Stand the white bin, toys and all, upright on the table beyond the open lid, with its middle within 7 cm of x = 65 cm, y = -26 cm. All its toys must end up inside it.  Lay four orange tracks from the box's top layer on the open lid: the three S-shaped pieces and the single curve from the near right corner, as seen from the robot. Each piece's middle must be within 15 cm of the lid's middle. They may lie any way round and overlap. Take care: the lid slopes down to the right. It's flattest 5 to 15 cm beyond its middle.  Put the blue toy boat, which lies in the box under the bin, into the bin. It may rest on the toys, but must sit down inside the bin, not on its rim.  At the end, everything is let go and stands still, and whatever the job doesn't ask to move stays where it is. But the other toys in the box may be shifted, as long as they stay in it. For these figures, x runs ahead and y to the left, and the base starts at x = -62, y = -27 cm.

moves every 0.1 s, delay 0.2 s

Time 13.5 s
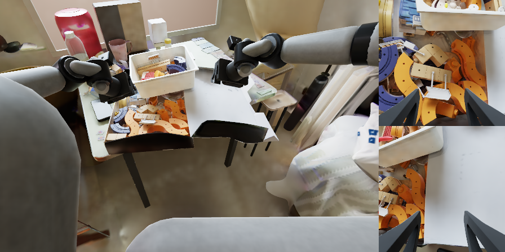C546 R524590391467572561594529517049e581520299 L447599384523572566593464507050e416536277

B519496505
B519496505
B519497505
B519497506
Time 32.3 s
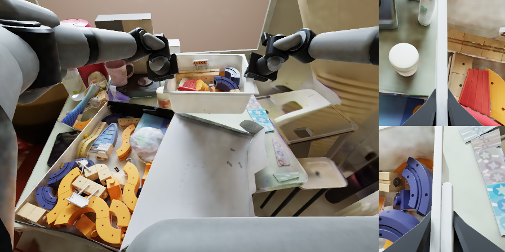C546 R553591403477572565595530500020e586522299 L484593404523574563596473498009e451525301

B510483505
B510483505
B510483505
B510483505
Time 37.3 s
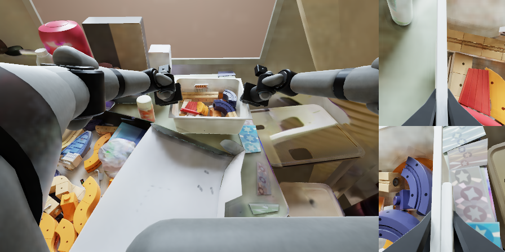C546 R557619405478573564595530498020e581537304 L488621407523575562596473496009e460540307

R501511500 L502510500
R501509502 L501508501
R500511500 L501510500
R500510499 L501509499
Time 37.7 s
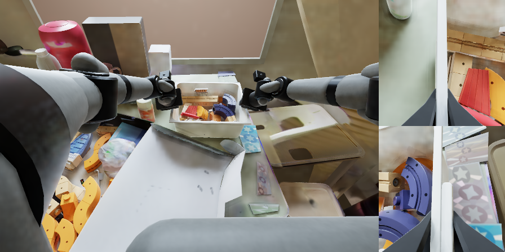C546 R557624405478573564595530498020e580540305 L488626407523575562596473497009e463542308

R501507500 L502507500
R501507501 L502507500
R501509501 L502508500
R501507500 L502506500
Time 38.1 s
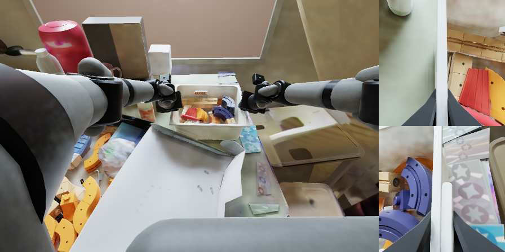C546 R557627404478574564595530498020e579542305 L488629406523575562596473497009e464544308

R501505500 L502505500
R501504500 L502504500
R501503500500500500522 L502503500500500499525
R501501500500500500522 L501501500500500499525
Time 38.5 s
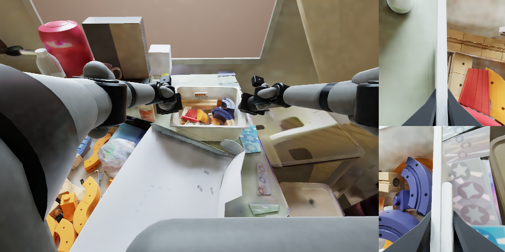C546 R557629404478574564595530498020e578543305 L488631406523575562596473497009e465545308

R500501501500500500519 L500502499500500500520
R499499501 L497507495
L496509494
L497507496e504500500
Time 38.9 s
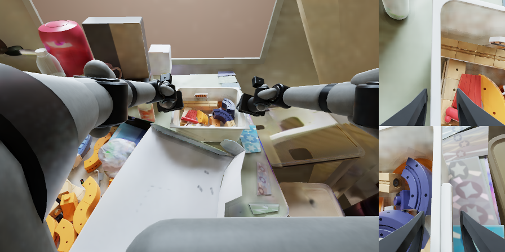C546 R557630405478574564595530498040e578544306 L489629408525573564596471496032e466545308

L498505497e505499500
L499502499
hold
hold
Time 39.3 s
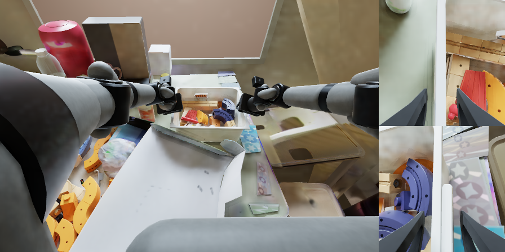C546 R557630405478574564595530498040e577544306 L488631407524574563596471497032e467545308

hold
hold
hold
R500495498 L498486494
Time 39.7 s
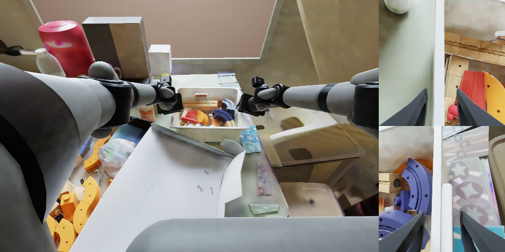C546 R557630405478574564595530498040e578544305 L488631407524574563596471497032e466544308

R500490496 L496473488
R502485494 L491464485
R508480495 L486462487
R507482498 L490472490
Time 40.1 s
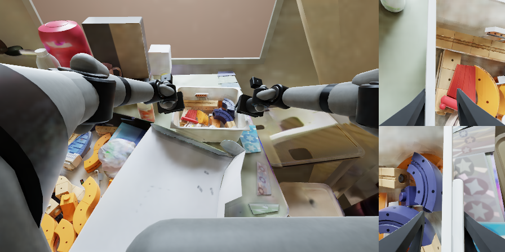C546 R555629402476574563595531499040e580542305 L489624403525574562596471496033e459539306

R507484498 L488476487
R506484496 L486475480
R506483495 L484474476e470478482
R507482496 L475474480500499503500e471479480
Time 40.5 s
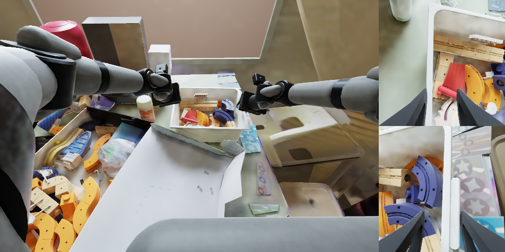C546 R556624400477574563595531499040e583539303 L487614398526574563595470495033e451530302

R507483496 L471479479498500503500
R509484495 L470482478497501504500
R509489497 L479488485498501503500
R511489496 L478497485497502503508
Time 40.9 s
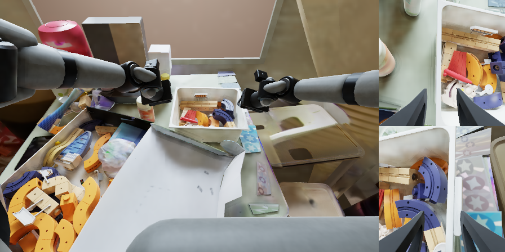C546 R556619398476574563595531500040e587534301 L478604388524576561596473495033e440522294

R510489493 L473501482496503504508
R511487492501501499500 L467504478494504505500
R511489496 L474500487497502504500
R512490493 L476498489497502504505
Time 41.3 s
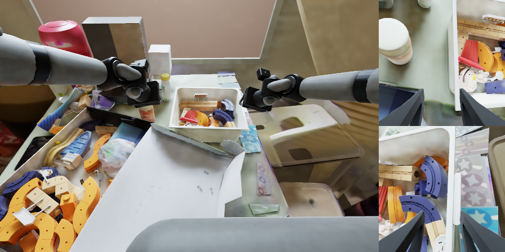C546 R557615395476573564595531501040e590531299 L468605381523580556597477493040e436517289

R513489489501501499500 L472501484495504505505
R515488487501500498500 L466502481495504505500
R515490493 L472501487497502504500
R513490493 L473501487497502504506
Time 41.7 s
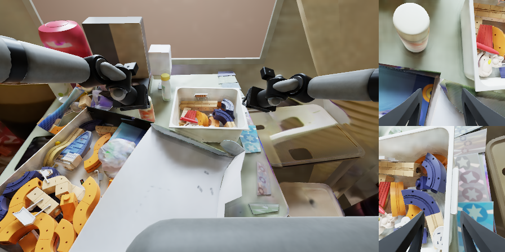C546 R558613391475573564595530502040e593528296 L460605377521583551598481490044e434515286

R511489489502500499500 L470501484495503505506
R513488487 L464502481494503505500
R514490492 L471500487497501504500
R513489493501501498500 L474500487497502504506
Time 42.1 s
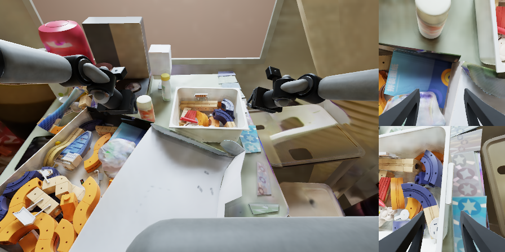C546 R562610386475573564596529503040e597525292 L447606370519588544598486487049e432512282

R512489489501500498500 L471501483495503505506
R513489487501499499500 L465502481495503505500
R513490492 L471500487497502504500
R512490492502500499500 L472501486496502504506
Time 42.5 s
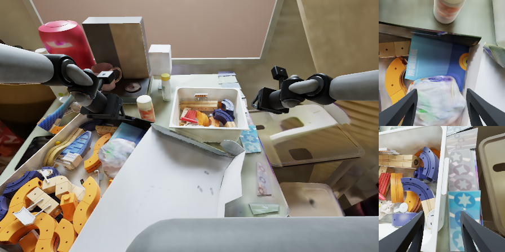C546 R565607382475573564596528505040e599521288 L437607364516591539598490483054e430511279

R510489489 L470503484495503505506
R512489487501500498500 L465504481495503506500e492501491
R512490492 L473503485496501504500e492502492
R511489492502500499500 L476506485497501502500
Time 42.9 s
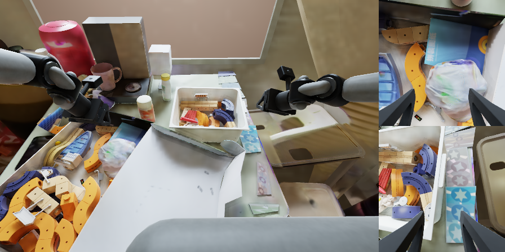C546 R567605378475573564596528506040e602518284 L425608358510594533598496479059e429510276

R511489489 L476509484497502502500
R513489487501500499500 L469511482496502503500
R512490492 L473509485497501503500
R509491493502500499500 L476512484
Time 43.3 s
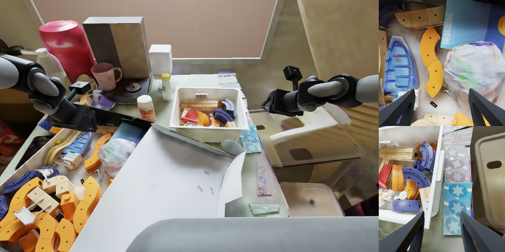C546 R570602373475572565596527507040e604515280 L416611353509595530597498477059e427511274

R508492492 L477514485
R509492491501500499500 L476516483
R509492494 L476514483
R506494496 L486508490
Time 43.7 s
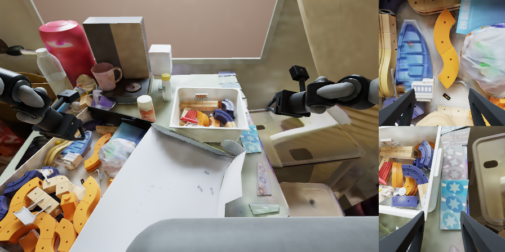C546 R572600370475572565596526509040e605513276 L407616348508595529597499476059e425513273

R505495496 L490507492
R505496496500500499500 L490507492
R505495496 L488508491
R505496496 L489507491
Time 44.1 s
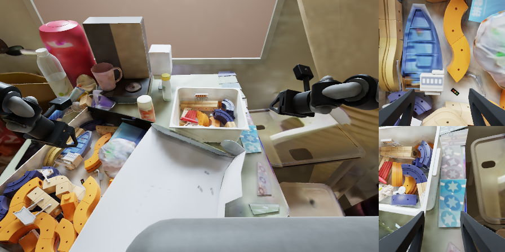C546 R573599369475571566596525509040e606512274 L403619346509595529597498476059e424514272

R505497496e497492497 L491505493
R505497497e497492497 L492505493
R503495500501500500500 L491505493
R501492502 L492506493
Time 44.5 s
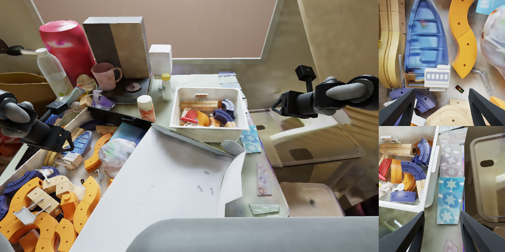C546 R575600366476573564597524510040e606510273 L401620344509595529597499477059e424515272

R502494501 L494504494
R503495501 L496502496
R502496501 L497500497
R502496501 L497500497
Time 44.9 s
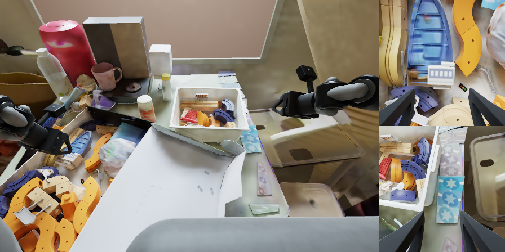C546 R574599367475572565596524510040e606510273 L399622343508595529597499477059e423516272

R502496501 L497500497
R501498500 L497500497
R501498500 L498500498
hold
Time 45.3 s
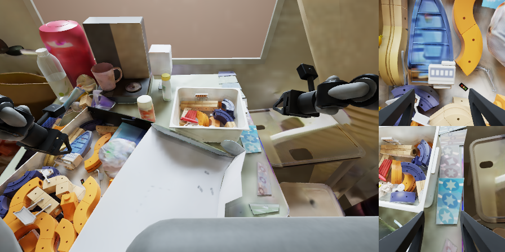C546 R575598368475571566596524510040e606510272 L399622343508595529597499477059e423516271

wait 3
L501509502500502500500
L502518505500504500500
L503514504
L508512506
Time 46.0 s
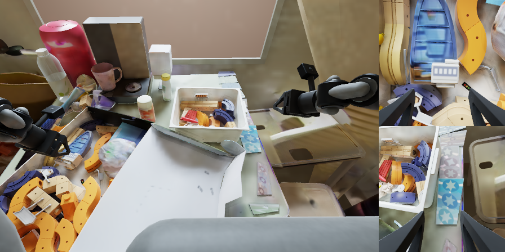C546 R575597368475571566597524510040e606509272 L397625342507596528597500475059e423517272

L505510508501502500500
L504511509
L505509507500502500500
L504505509
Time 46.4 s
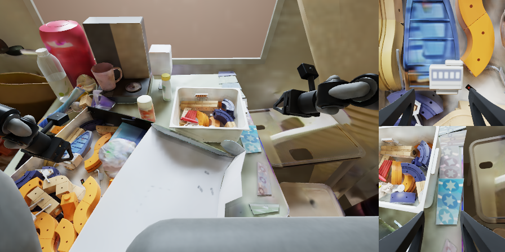C546 R575597368475571566596524510040e606509272 L398631342508596527596499473059e424521275

L505504509
L505505508
L505505507
L504503507
